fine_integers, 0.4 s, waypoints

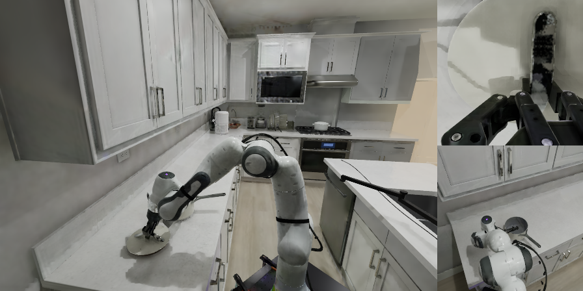R 534 374 44, 25 20 -95, -61 80 1, 21. Camera -312 622 723, 75 -60 -27, -62 -78 0
53442,37368,4384,-9025,26808,1655,2132

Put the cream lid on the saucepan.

54702,35846,16373,-9071,26592,1599,0
